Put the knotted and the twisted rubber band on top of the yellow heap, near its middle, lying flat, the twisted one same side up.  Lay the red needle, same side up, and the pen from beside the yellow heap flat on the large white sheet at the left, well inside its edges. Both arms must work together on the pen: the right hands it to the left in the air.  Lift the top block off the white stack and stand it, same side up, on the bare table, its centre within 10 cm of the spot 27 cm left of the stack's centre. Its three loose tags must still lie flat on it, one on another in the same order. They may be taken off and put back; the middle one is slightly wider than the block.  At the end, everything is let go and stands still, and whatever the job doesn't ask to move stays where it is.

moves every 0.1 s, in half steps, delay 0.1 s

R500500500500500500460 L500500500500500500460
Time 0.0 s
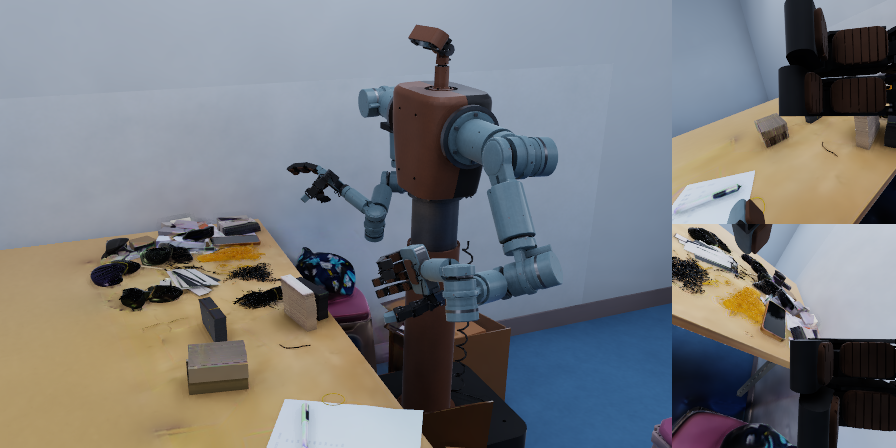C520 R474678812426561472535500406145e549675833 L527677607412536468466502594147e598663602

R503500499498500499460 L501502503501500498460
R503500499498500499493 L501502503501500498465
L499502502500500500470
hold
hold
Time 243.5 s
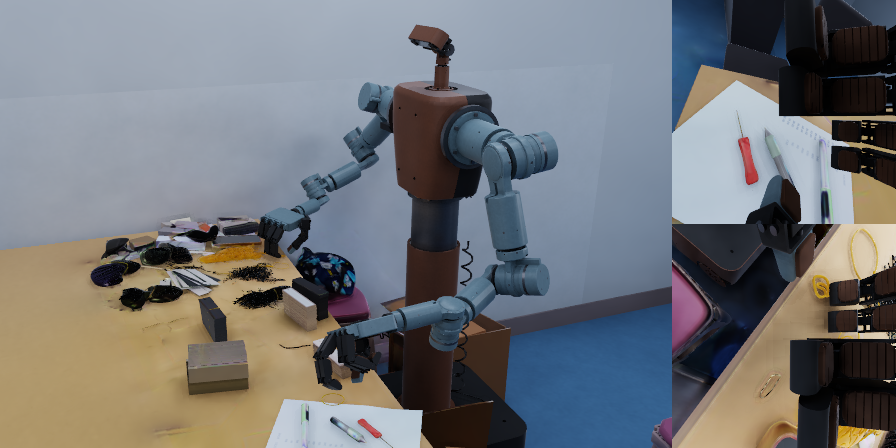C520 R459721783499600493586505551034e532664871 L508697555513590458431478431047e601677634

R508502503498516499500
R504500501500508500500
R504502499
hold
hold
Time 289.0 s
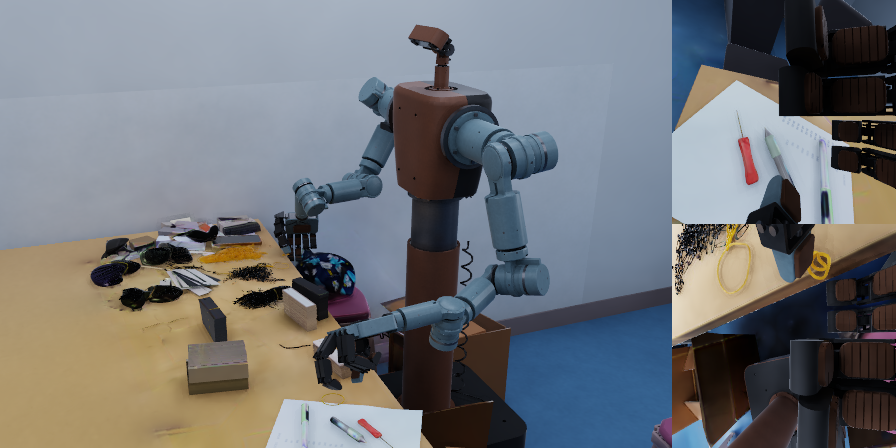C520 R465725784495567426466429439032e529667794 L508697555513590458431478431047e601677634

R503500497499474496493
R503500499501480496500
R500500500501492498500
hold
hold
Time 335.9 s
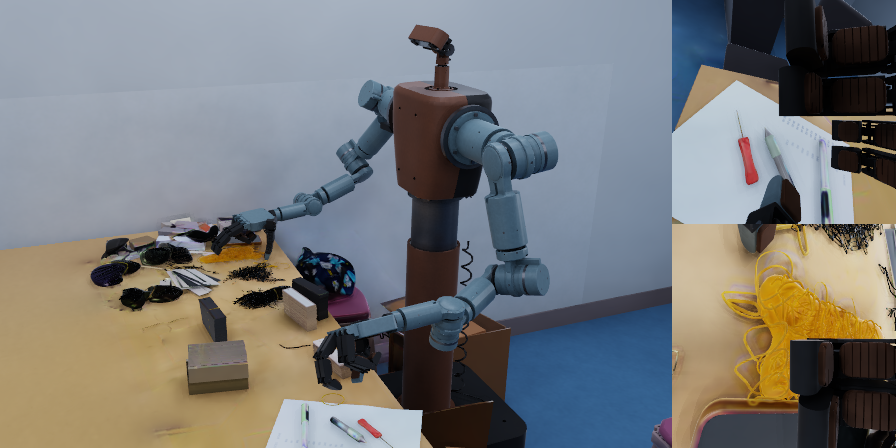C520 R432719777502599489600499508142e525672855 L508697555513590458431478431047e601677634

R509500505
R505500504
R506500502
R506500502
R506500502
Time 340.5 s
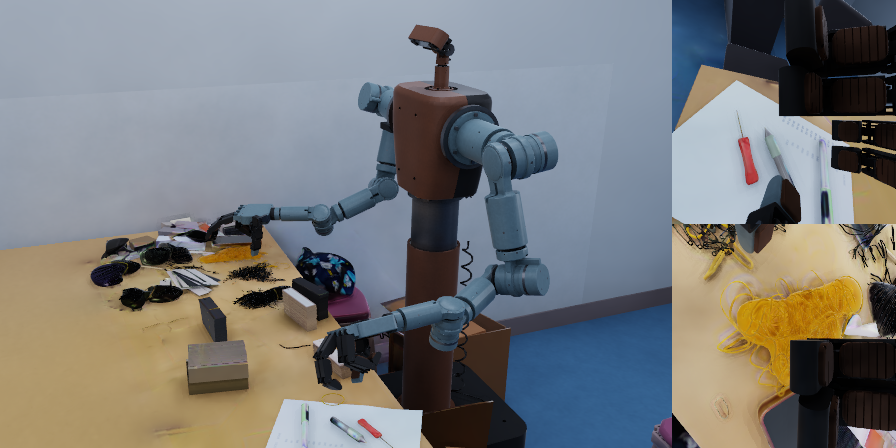C520 R426712776494599491586500448143e543672803 L508697555513590458431478431047e601677634

R495504496497506501500
R496504494497506501500
R495502496
R495502496500504500500
R496502499
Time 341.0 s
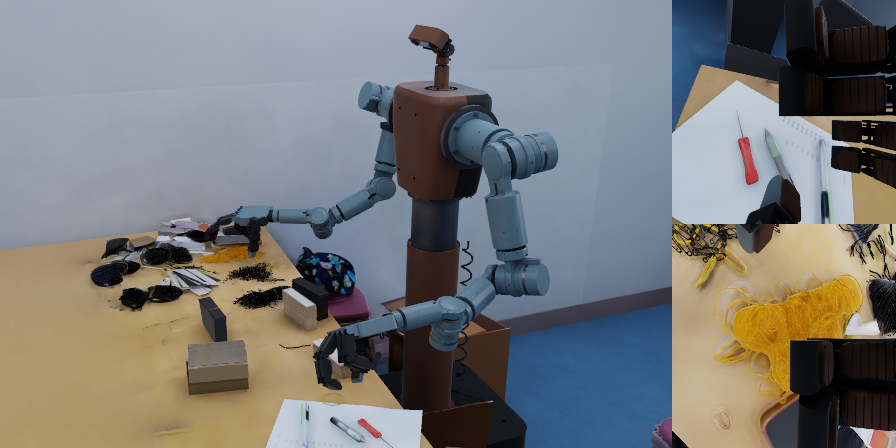C520 R424713775493599491583500444143e541671801 L508697555513590458431478431047e601677634

R497502497500504500500
R497502497
R495502496500504500500
R497502497
R497502497498504499500
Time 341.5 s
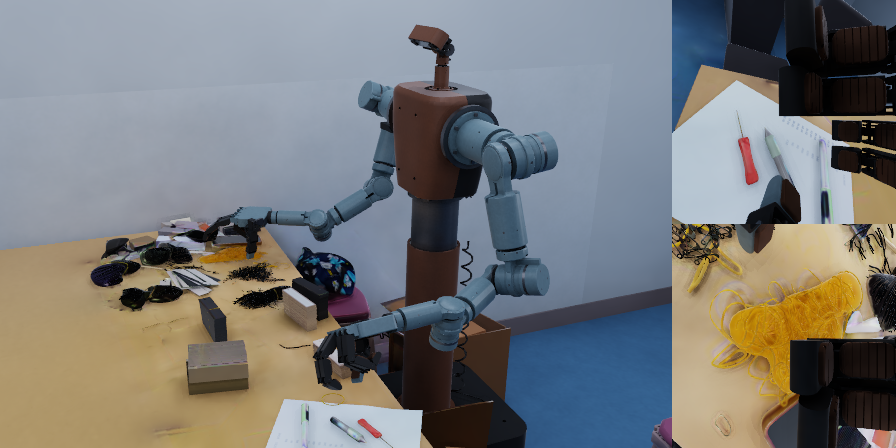C520 R423713775493599492581501441143e539670799 L508697555513590458431478431047e601677634

R496502499
R497502497500504500500
R497502497
R497500497500502500500
R498500499
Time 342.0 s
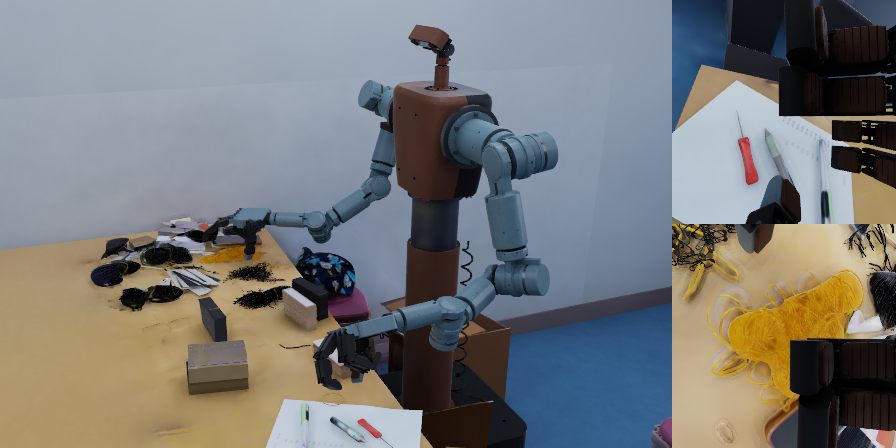C520 R423714774493599492579501438143e537669797 L508697555513590458431478431047e601677634

hold
hold
hold
R501502498
R501504496
R501502496
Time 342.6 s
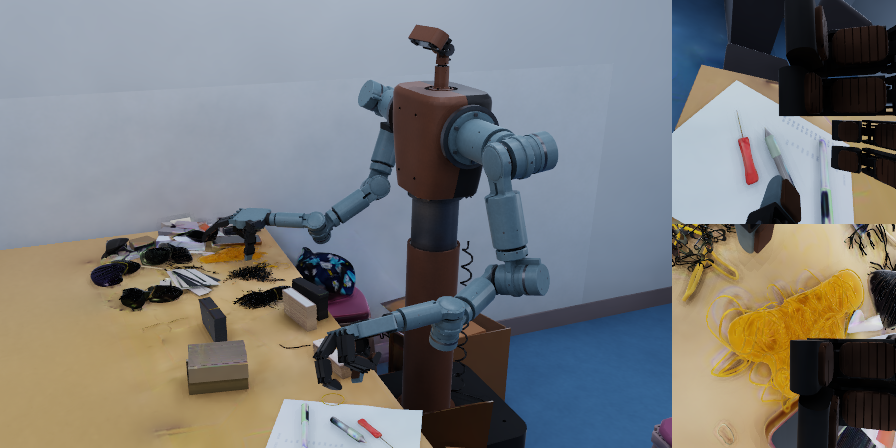C520 R423714774493599493579501438143e536669797 L508697555513590458431478431047e601677634

R501504498
R501504498
R501504496
R501504496
R501504496
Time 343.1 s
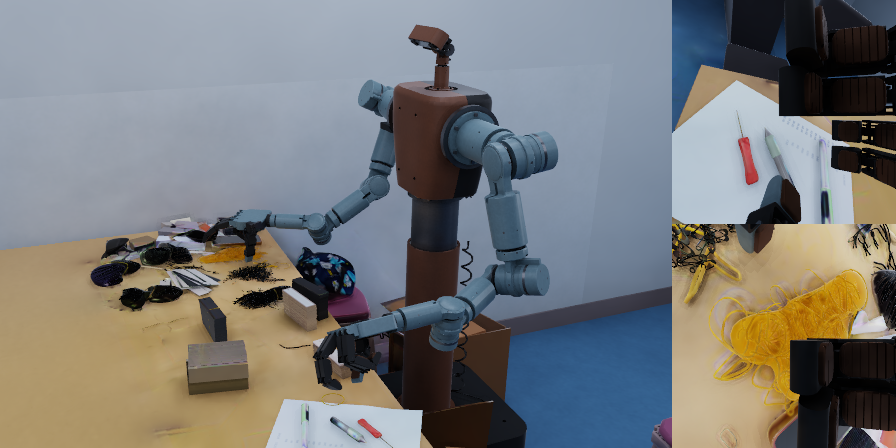C520 R423715774493599492578500438143e536669797 L508697555513590458431478431047e601677634

R501504496
R501504496
R501504498
R501504498
R501504496
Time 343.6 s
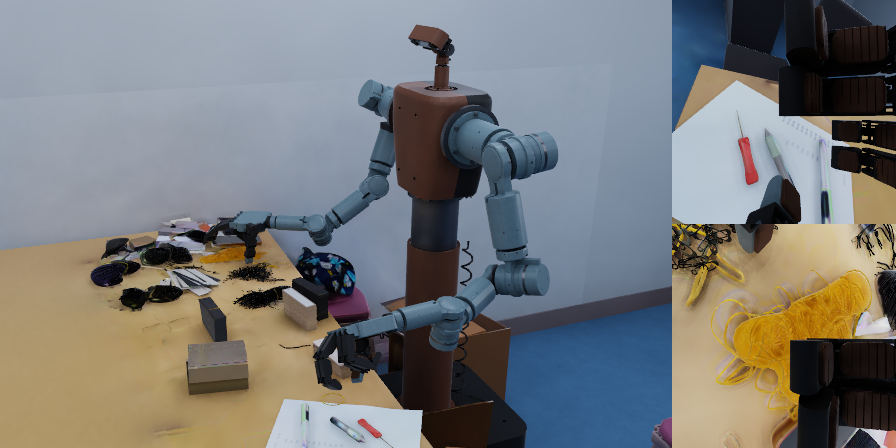C520 R423716773494599492578500438143e535669796 L508697555513590458431478431047e601677634

R501504496
R501502496
R501504498
R500506500
R500506500
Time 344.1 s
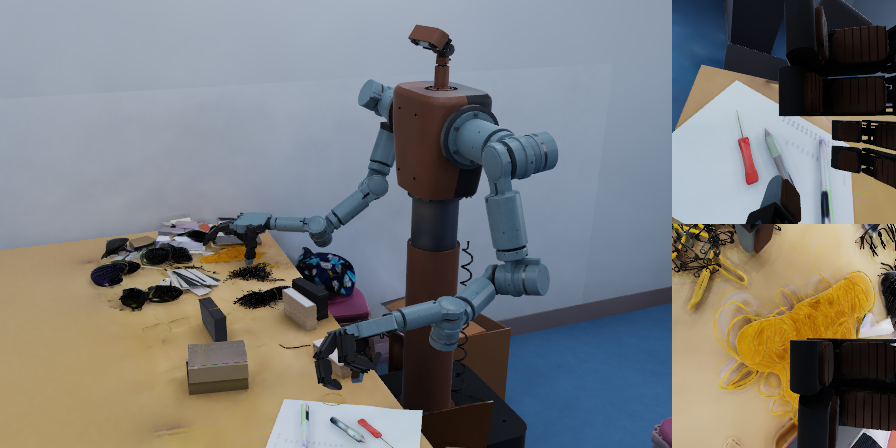C520 R423717772494599492578500438143e535669796 L508697555513590458431478431047e601677634

hold
hold
R500504500
R500506500
R500504500
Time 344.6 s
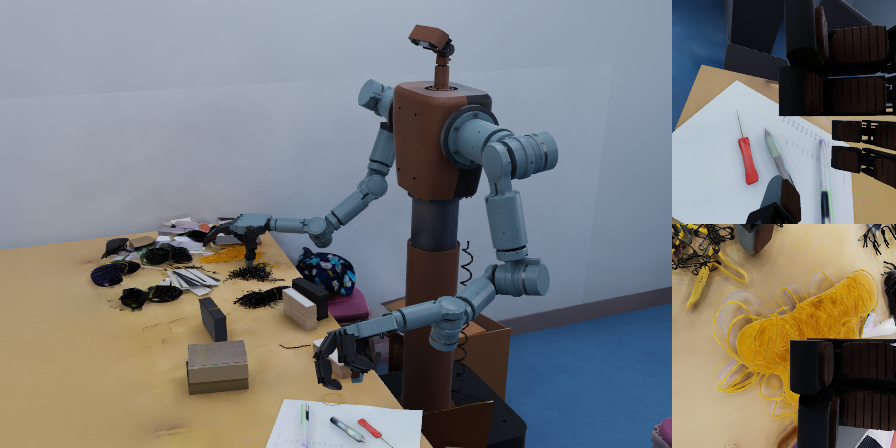C520 R423718772493599492578500438143e534669797 L508697555513590458431478431047e601677634

R500504500
R500506500
R500500500
R500500500
hold
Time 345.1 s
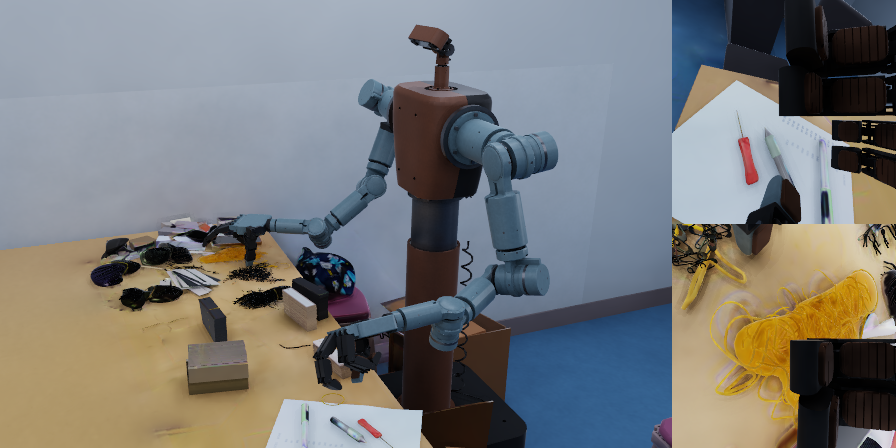C520 R423718772493599492578500438143e533669797 L508697555513590458431478431047e601677634

hold
hold
R507500505
R511500510
R511504510
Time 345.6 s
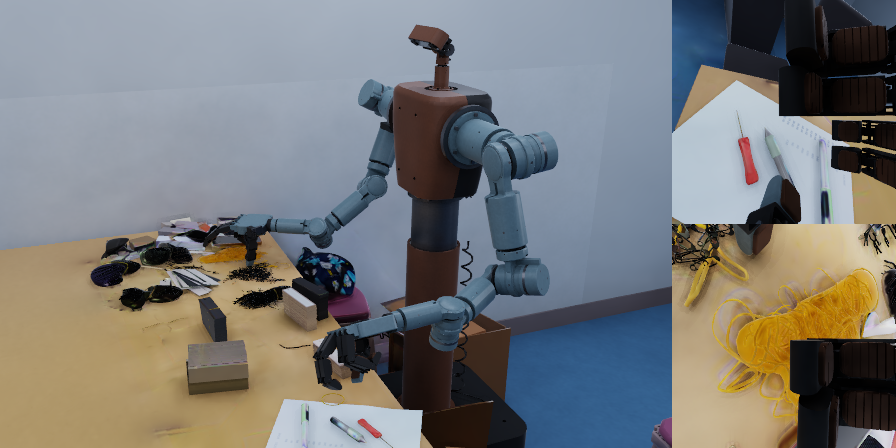C520 R424718773493599492578500438143e535669797 L508697555513590458431478431047e601677634

R511504510
R511502510
R509500510
R508502507
R508502507
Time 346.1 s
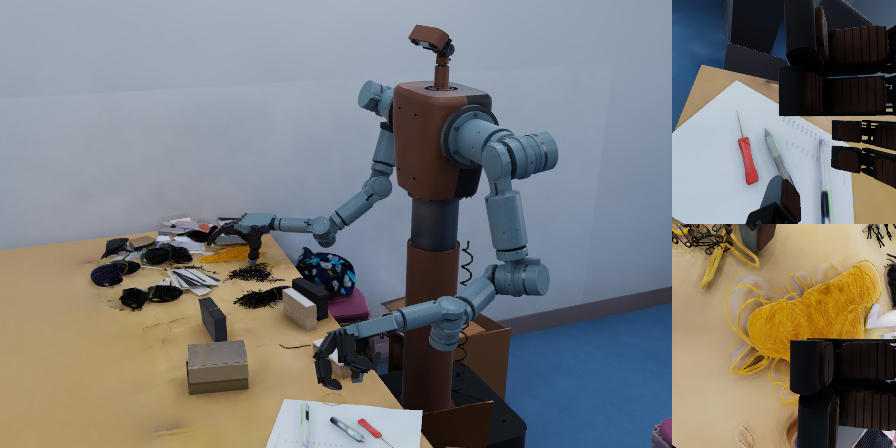C520 R427718775493599491578501438143e539670799 L508697555513590458431478431047e601677634

R506500506
R506502506
R506502506
R506502506
R504500506
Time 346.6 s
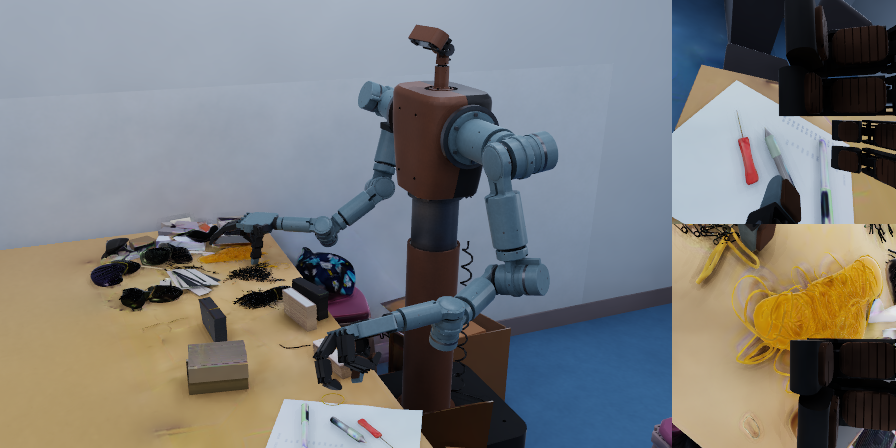C520 R428718777492599491578501438143e541671799 L508697555513590458431478431047e601677634

R503500503
R503500503
R503500503
R503500503
R503502503
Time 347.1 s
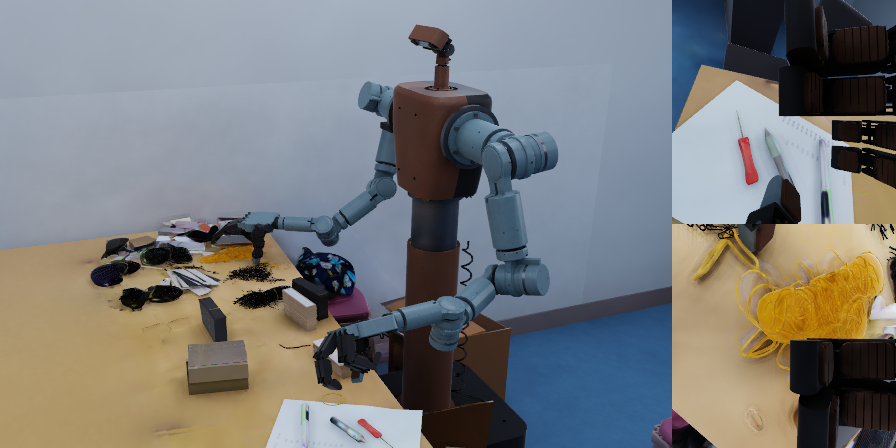C520 R429718778493599492578501438143e542671800 L508697555513590458431478431047e601677634

R503502503
R505500504
R505500504
R502500505
R503502503
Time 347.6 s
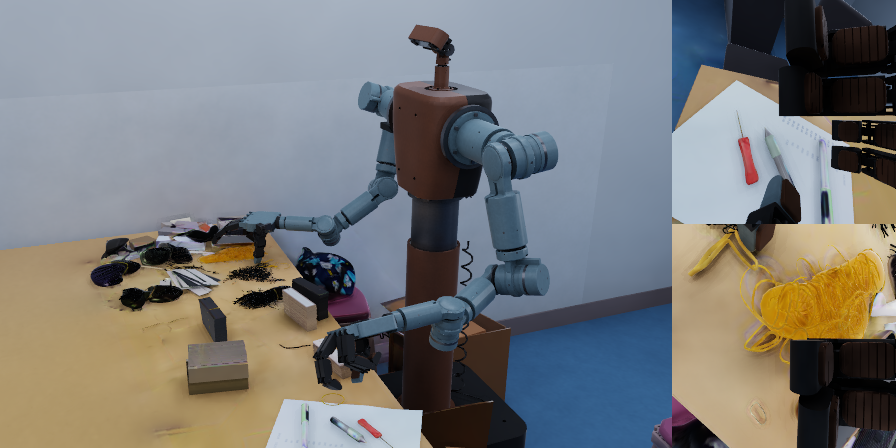C520 R430718779493599492578501438143e543671800 L508697555513590458431478431047e601677634

R503502503
R503500503
hold
hold
hold
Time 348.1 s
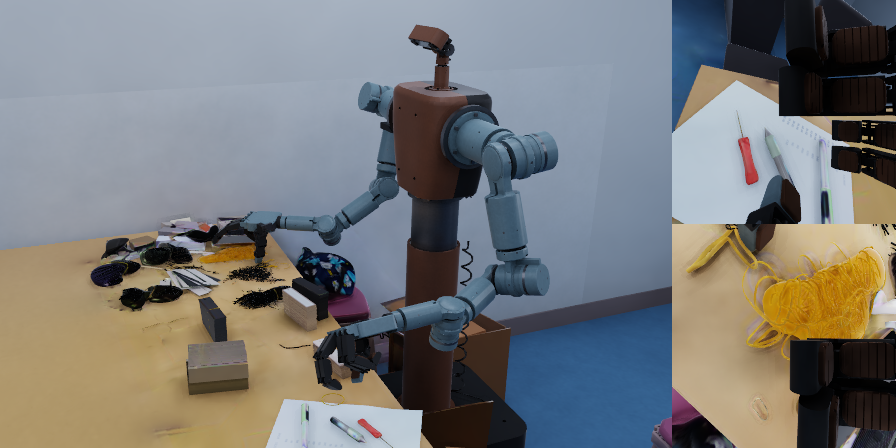C520 R430718779492599492578501438143e544671800 L508697555513590458431478431047e601677634

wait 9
R509500505500512500500
R519500511500524500500
R523500508498524499500
R523500506498520499500
R514502503500510500500
R512502502500506500500
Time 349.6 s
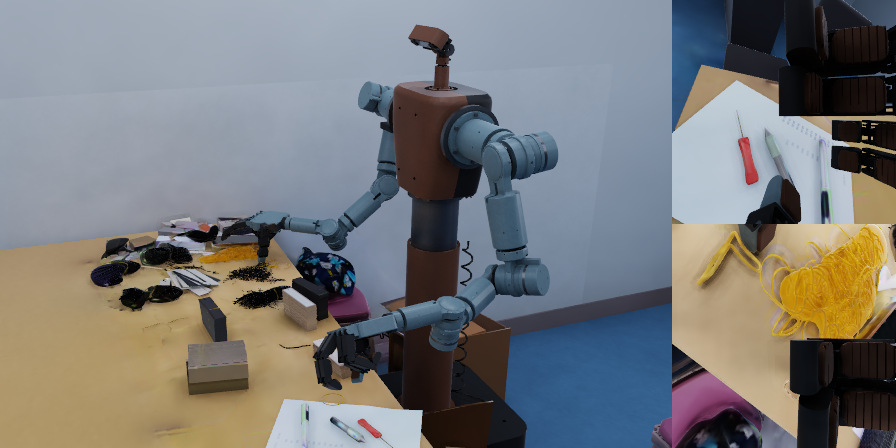C520 R436718782491599493566501425142e544668795 L508697555513590458431478431047e601677634

R517500506500508500500
R515500505500508500500
R514500503498506499500
R514500503498504499500
R513500505500504500500
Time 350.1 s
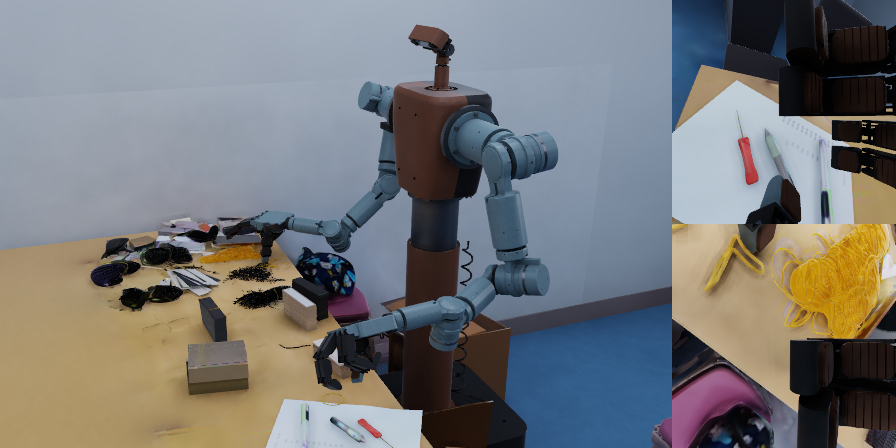C520 R439718783491599493562500421143e545667793 L508697555513590458431478431047e601677634

R511500504
R509502503500502500500
R509502503
R508500503
R508500503500502500500e501506509
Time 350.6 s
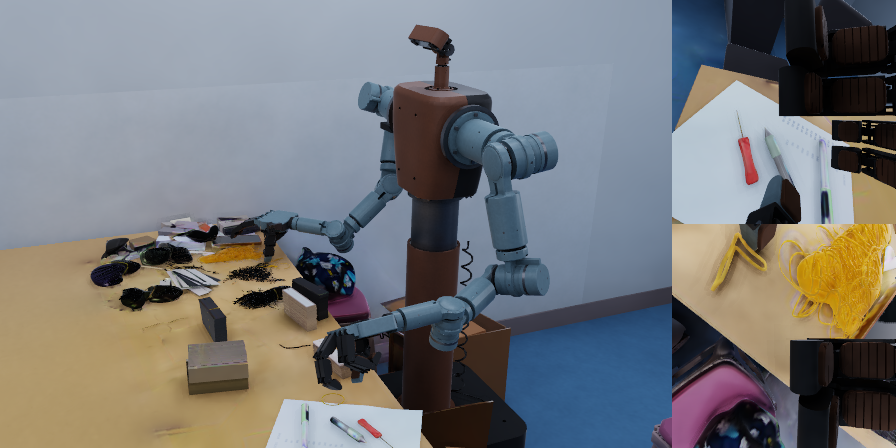C520 R442718784490599494560501420143e547667793 L508697555513590458431478431047e601677634

R508500503e499506508
R505500504
R506500502
R506500502
R504500501
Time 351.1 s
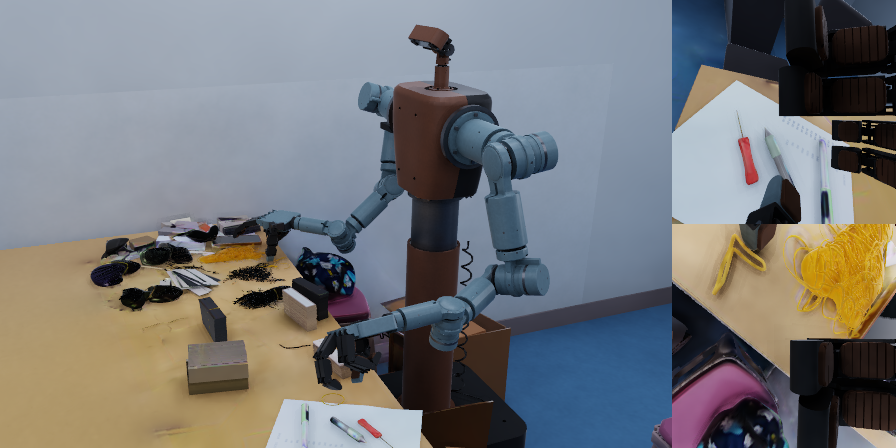C520 R443718785490599493559501419143e548668794 L508697555513590458431478431047e601677634

R504500501
R506500502500502500500
R506500502
R504500499
R504500501
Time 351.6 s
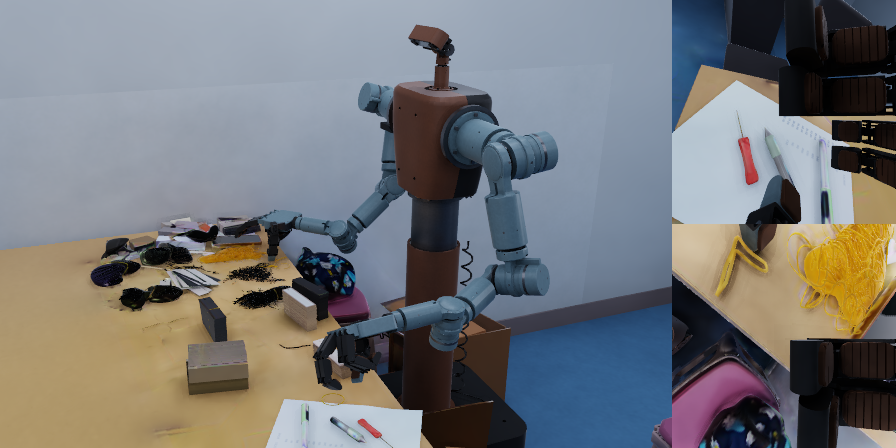C520 R444718785490599494559501419143e549668794 L508697555513590458431478431047e601677634

R504500501
R506500502
R506500502e499506508
R504500501e498506510
hold
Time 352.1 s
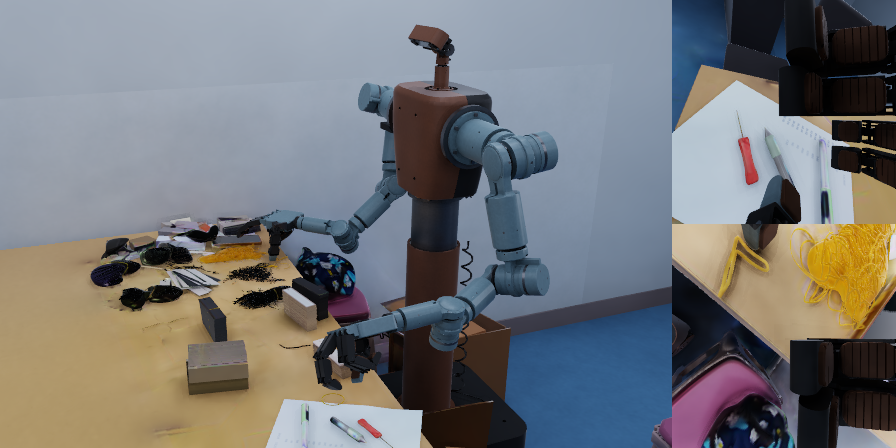C520 R446719786490599493558500419142e550668795 L508697555513590458431478431047e601677634

hold
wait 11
R504500501
R508500503
R508500503
R508500503
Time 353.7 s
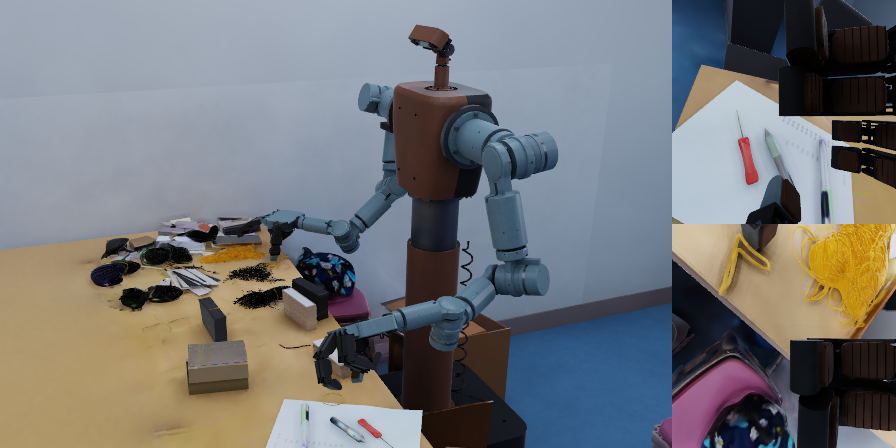C520 R447718786490599493558500419143e551669796 L508697555513590458431478431047e601677634

R506500502
R506500502
R506500502
R504500501
R504500501
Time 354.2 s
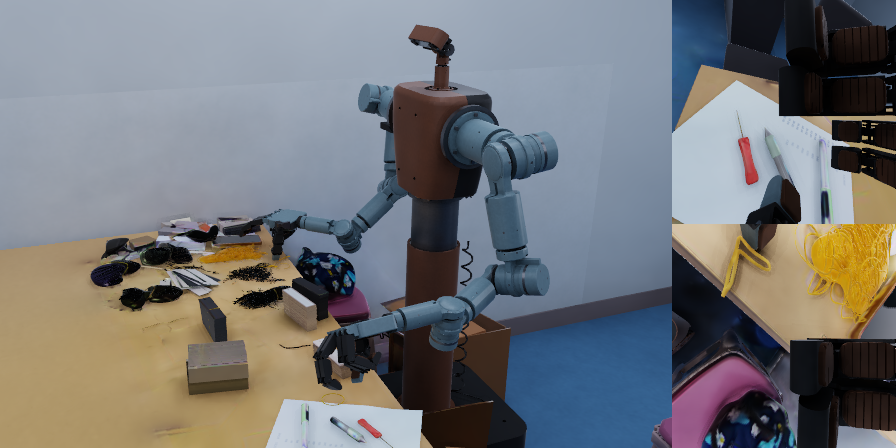C520 R448718787490599494558501419143e553669796 L508697555513590458431478431047e601677634

R504500501
hold
R504500501
R504500501
R504500501e497506509
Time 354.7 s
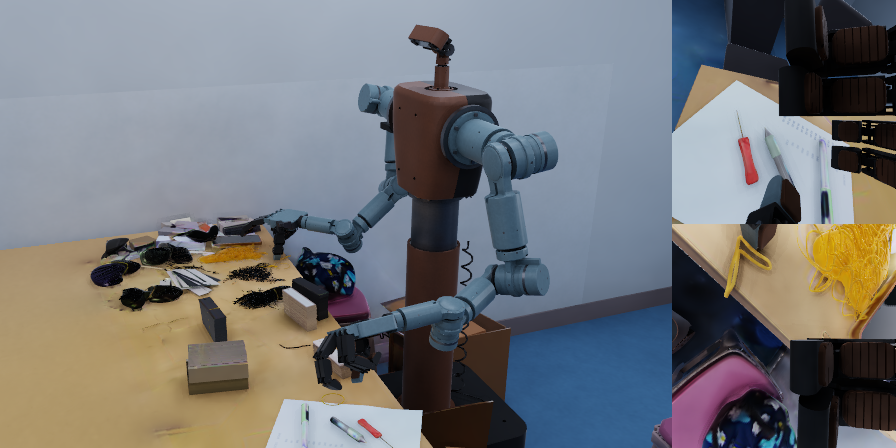C520 R449718788490599494558501419143e553669797 L508697555513590458431478431047e601677634

R506500502e498506510
hold
R504500501
R504500499
hold
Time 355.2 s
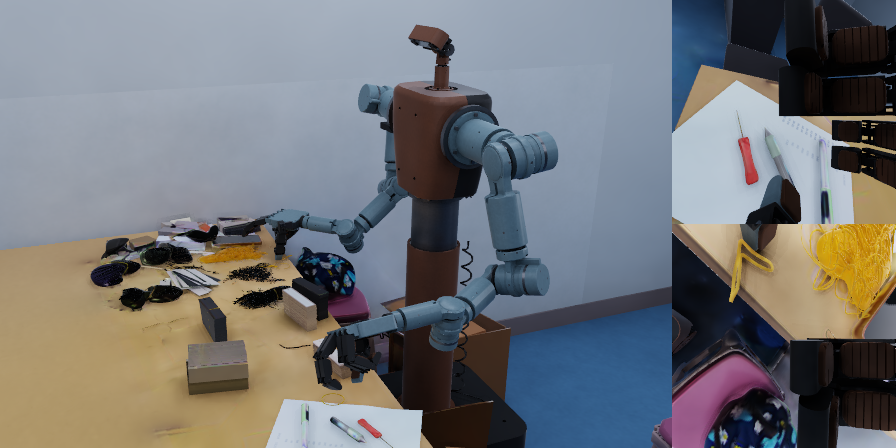C520 R450718788490599493558500419143e554669798 L508697555513590458431478431047e601677634

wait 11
R502500501
R504500501
R505500504
R503500503
R504500501
hold
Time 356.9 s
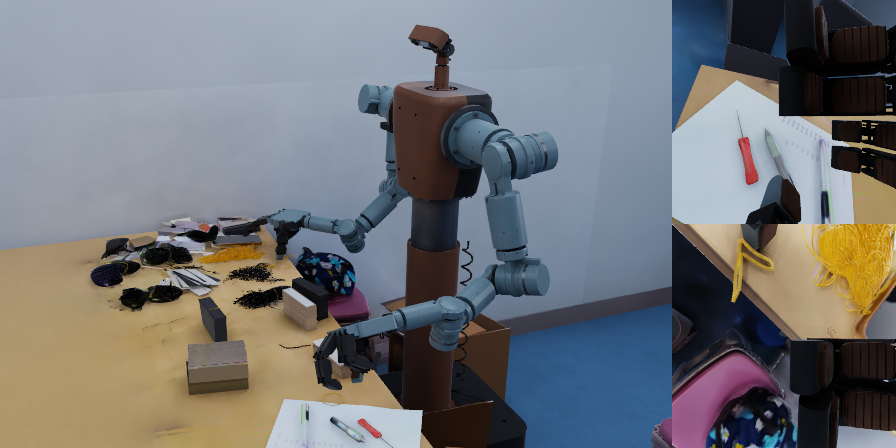C520 R451718788490599494558500419143e555669798 L508697555513590458431478431047e601677634

hold
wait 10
R496500499
R494500498
R494500498
R495500496
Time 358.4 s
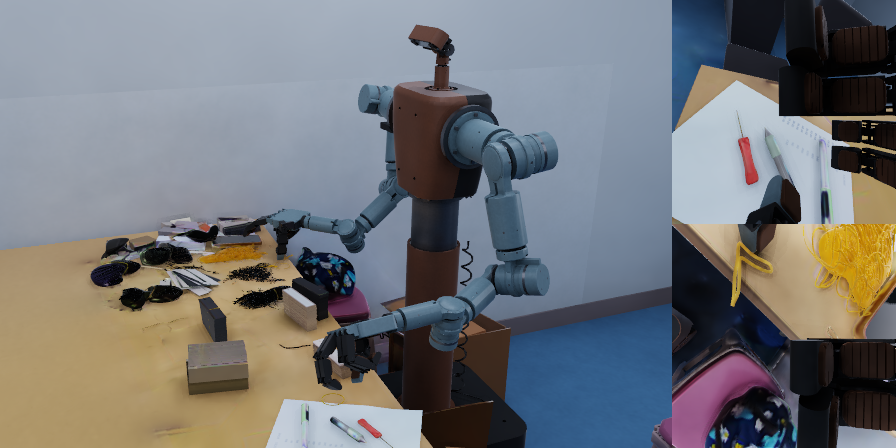C520 R451718788490599494558500419142e555669798 L508697555513590458431478431047e601677634

R495500496
R494498498
R496498499
R496500499
R496500499
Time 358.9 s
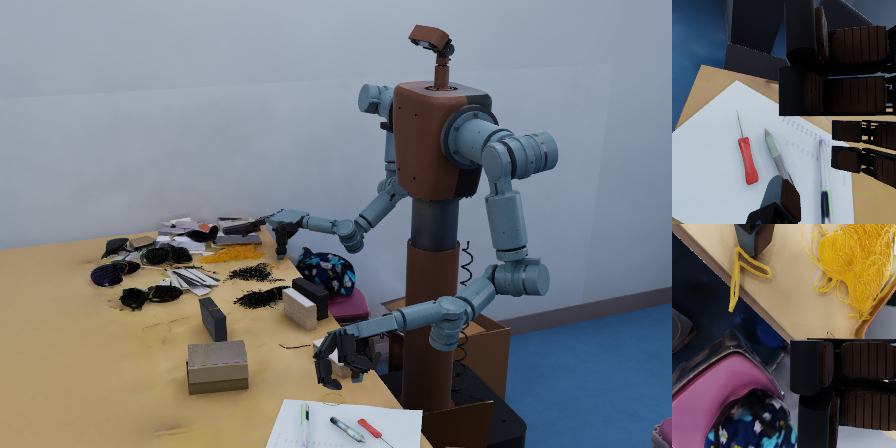C520 R450719787491599494559501419142e554669798 L508697555513590458431478431047e601677634

R494500498
R494500498
R496500499
R497498497
R494498498
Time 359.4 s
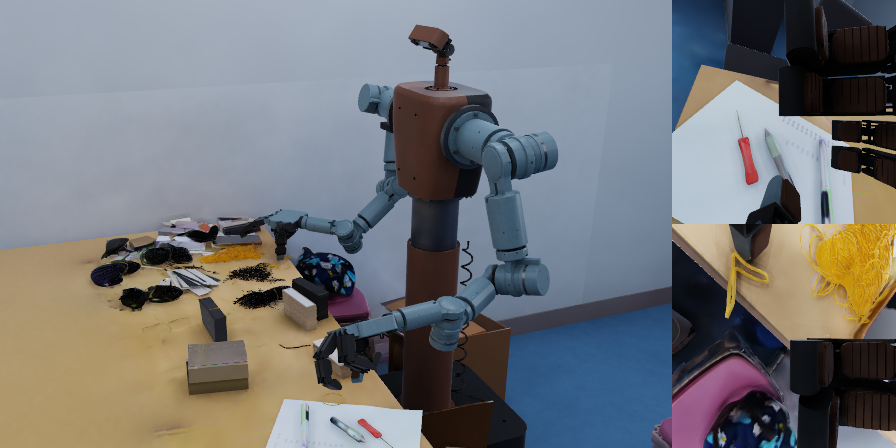C520 R449718786490599494559501419142e553669798 L508697555513590458431478431047e601677634

R494500498
hold
hold
hold
R500498500
R500500500
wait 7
R498468499497504497491
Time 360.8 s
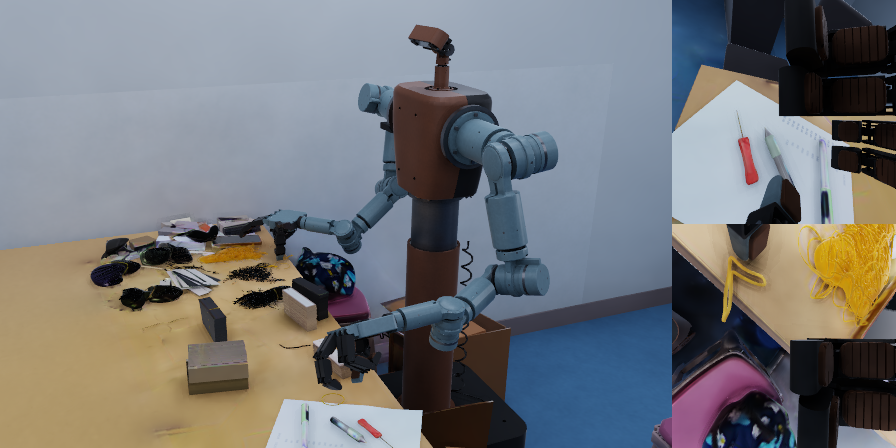C520 R448718786490599494559500419142e553669796 L508697555513590458431478431047e601677634

R497438497493508495491
R503452492492506497472
R505470491492502497476
R509480493495500496471
R509480493494500498476e511500504
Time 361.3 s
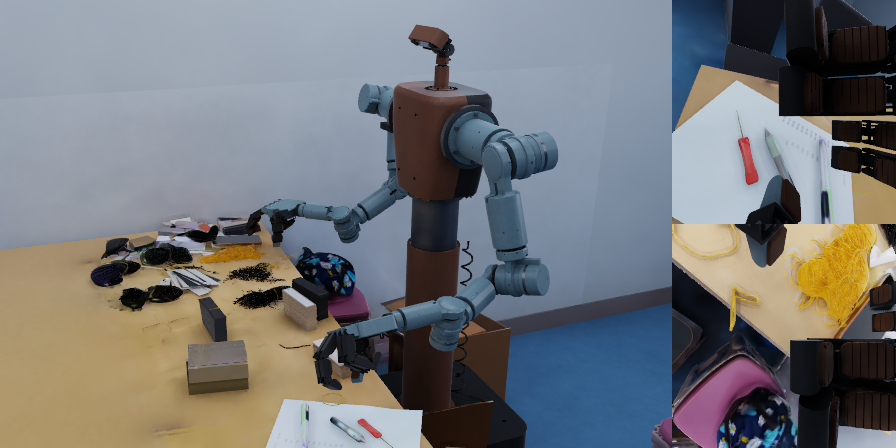C520 R449708785494599489556494417089e556666793 L508697555513590458431478431047e601677634

R511482493494498498470e511502506
R509482493494498498476
R506490496
hold
hold
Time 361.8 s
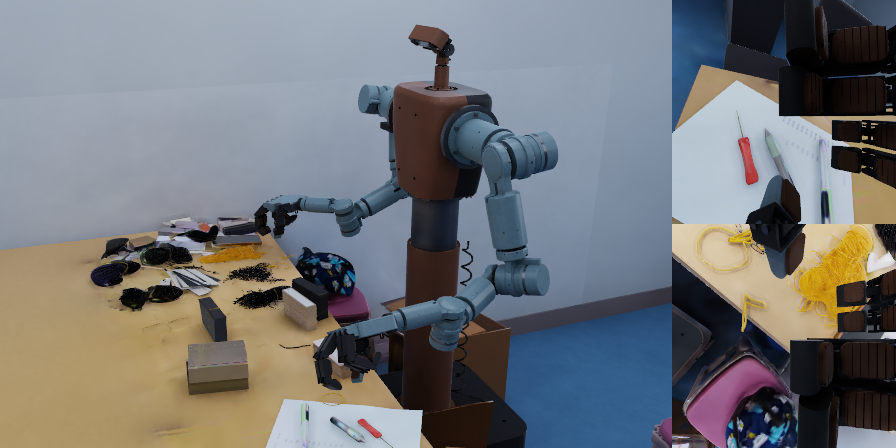C520 R451705784496599486556490418052e559666793 L508697555513590458431478431047e601677634

hold
R499498504498502499500e498500499
R496494511496508501500e494502500
R494490521492514504500e489504502
R493486531488518504500e484506503
R493484538486524503500e479508505
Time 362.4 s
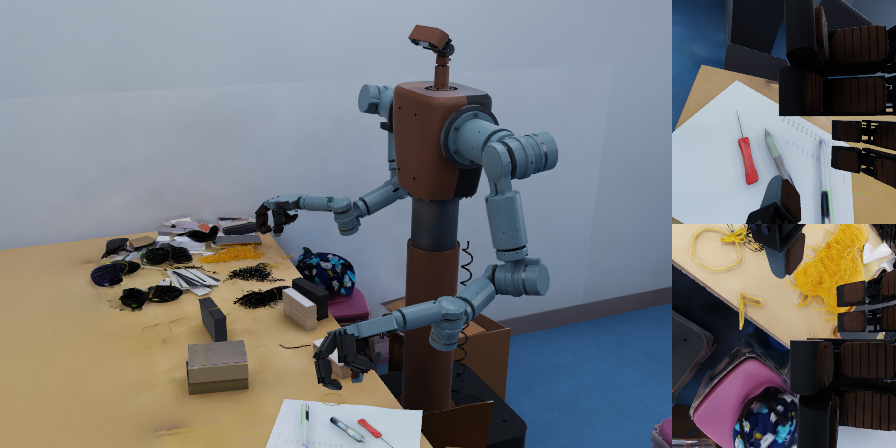C520 R450704788494598480548485414052e556666793 L508697555513590458431478431047e601677634

R494486540482528504500e473510505
R498492540478530503500e472510507
R504498537475532497500e468510507
R506504530474530495500e463510508
R510510520470530494500e462510510
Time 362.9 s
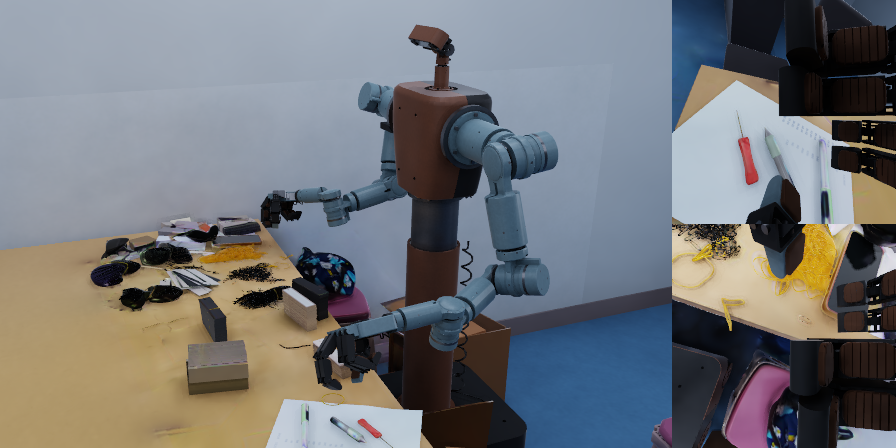C520 R451703799486592462521465409052e549669795 L508697555513590458431478431047e601677634

R515514512472528490500e461508509
R517518500471524487500e461506509
R521520489470520483500e460506511
R525518479471516481500e458504510
R525518471473512480500e461502509
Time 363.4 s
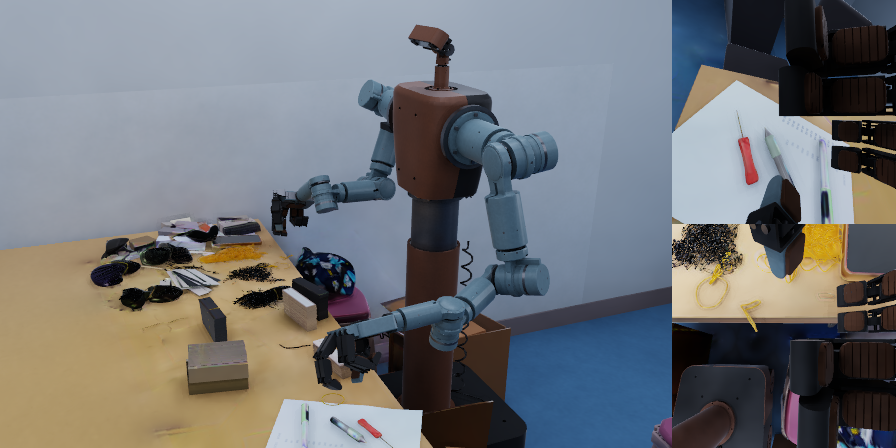C520 R458708797488579440494439421052e538670797 L508697555513590458431478431047e601677634

R526514469476508479500e461500507
R524508468480506480500e466500507
R525504471483502481500e470498506
R523502472485500482500e474500508
R518502479488500485500e477498504
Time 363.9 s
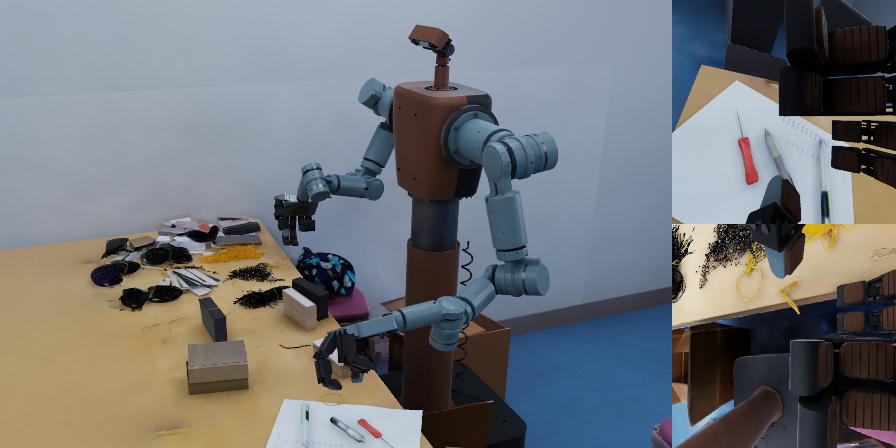C520 R465711789499569427479429433052e530670799 L508697555513590458431478431047e601677634

R514500486493500491500e485500505
R507498492496500494500e490500503
R503498497e496500501
hold
hold
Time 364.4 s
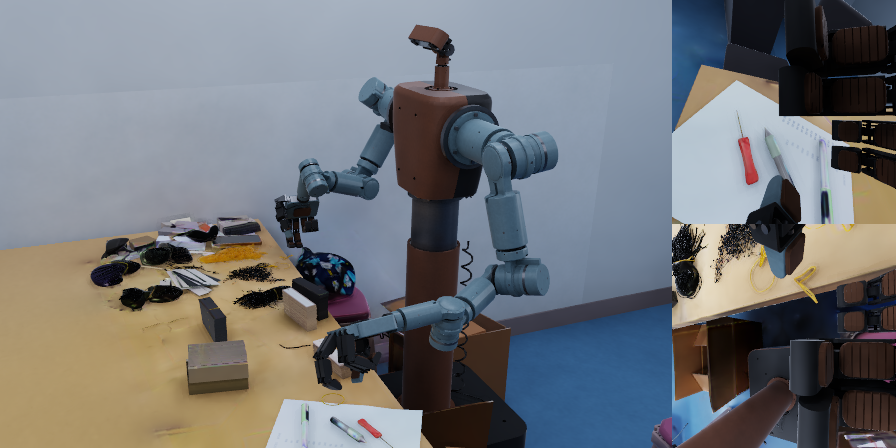C520 R467711786504565424474427437052e527670800 L508697555513590458431478431047e601677634

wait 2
R498512499500500500494
R496522499500500500494
R496522499
R496520499
R496518499
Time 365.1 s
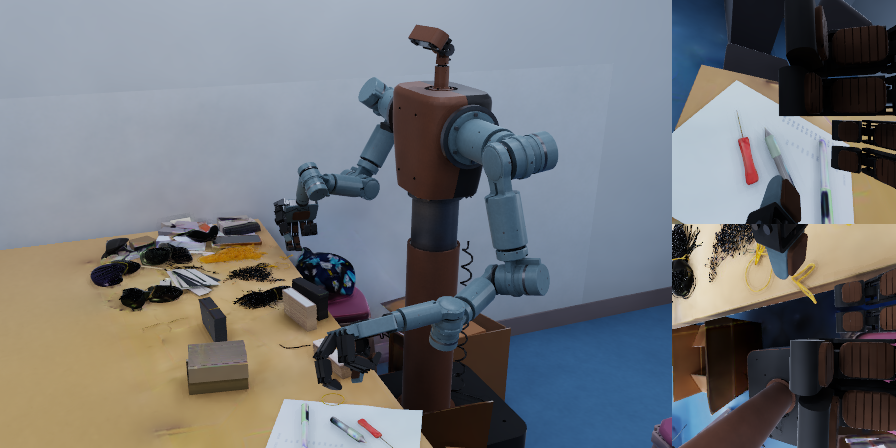C520 R466715786504564424474427437048e527670800 L508697555513590458431478431047e601677634

R498510499
R500508500500500500495
R498512499500500500495
R498514499
R498512499
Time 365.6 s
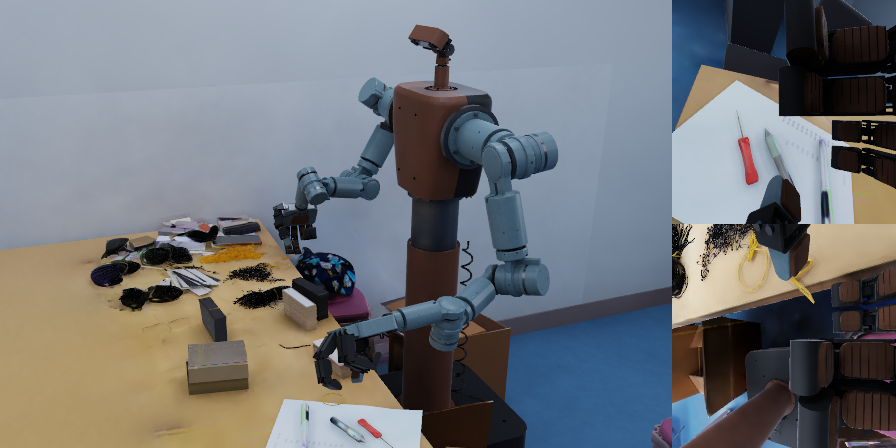C520 R465718786504564424474427437042e528671800 L508697555513590458431478431047e601677634

R499510497
R498508499
R500508500e509498493
R500508500e509498493
R501508498
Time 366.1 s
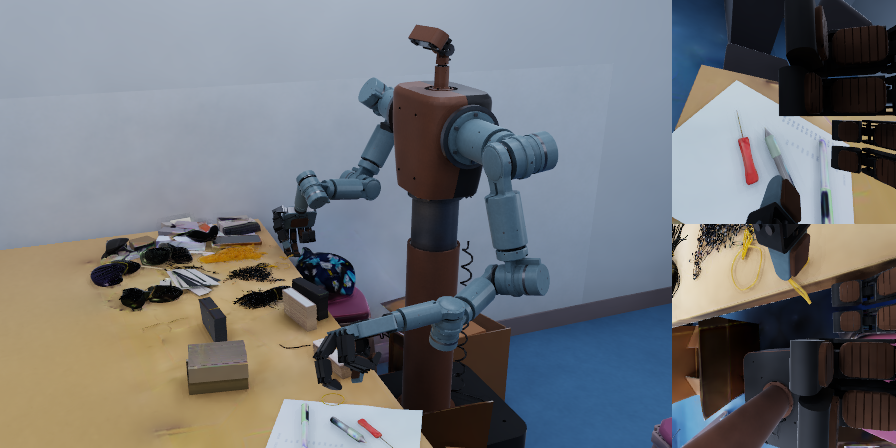C520 R465721786504565424475427437042e528671800 L508697555513590458431478431047e601677634

R499506497
R500504500
R500504500
R499504497
R501504498
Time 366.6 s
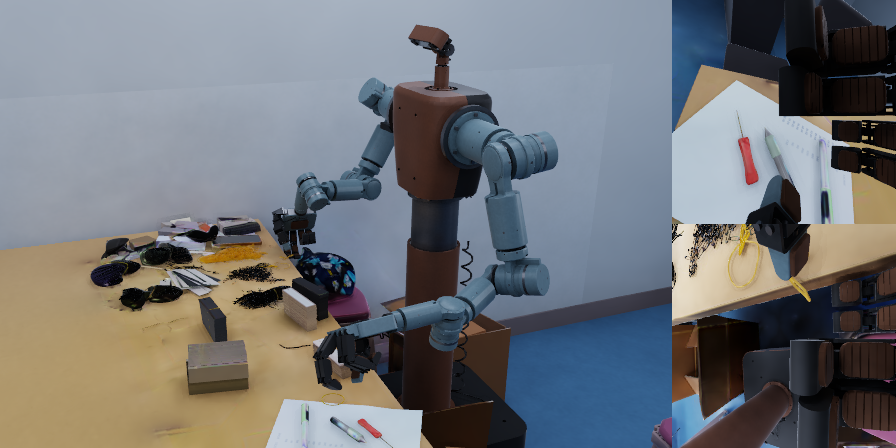C520 R465722785504565424474427436042e529671800 L508697555513590458431478431047e601677634

R501506498
R501506498
R501504498
R500504500
R498504499
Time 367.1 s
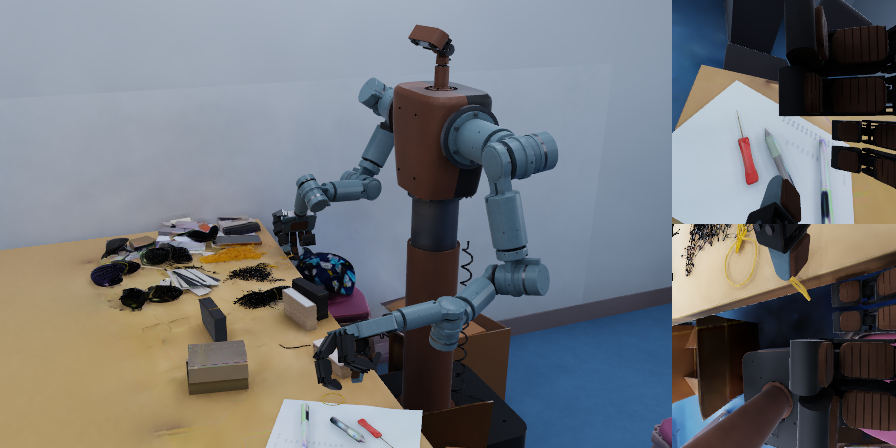C520 R465723785504565424474427437042e529671800 L508697555513590458431478431047e601677634

R499504497
R501504498
R500504500
hold
hold
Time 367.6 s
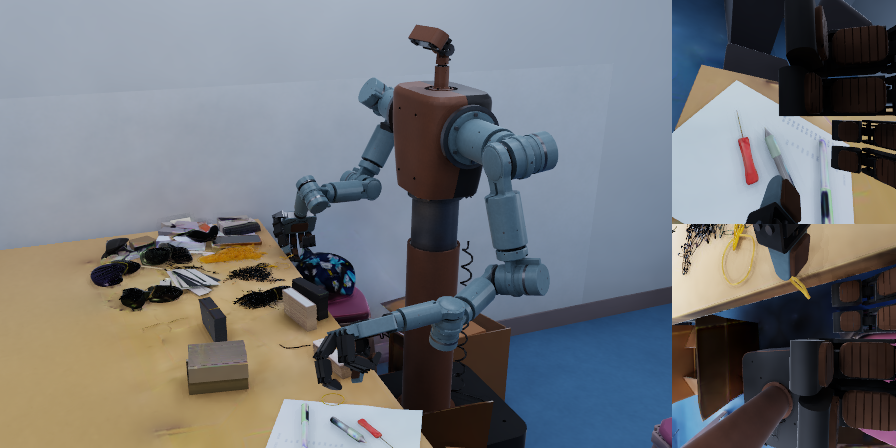C520 R465724785504565424474427437042e529671800 L508697555513590458431478431047e601677634

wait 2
R501500496500500500491
R503502492500500500491
R503502492
R502502494
R502500494
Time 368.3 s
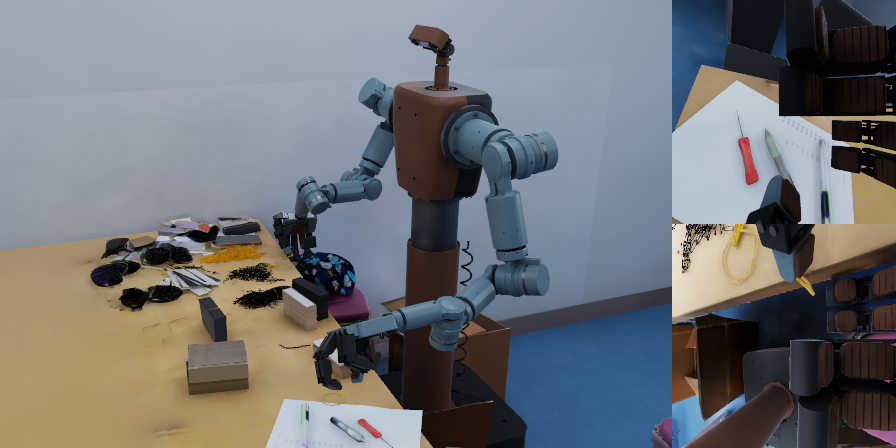C520 R466725784504565424474427437032e529670799 L508697555513590458431478431047e601677634

R502500494
R502502494
R502502494
R501500496
R501500496500500500492
